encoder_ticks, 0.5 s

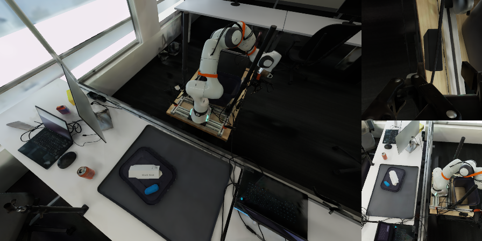R joints 15 -32 124 -115 20 108 -47, -378 310 154, 37 -17 -91, -12 -98 13, 56. Camera 689 177 1027, -49 -26 -83, -46 89 0
2217,1681,3455,744,2277,3273,1514,56

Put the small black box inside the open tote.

2217,1686,3456,737,2303,3299,1487,56
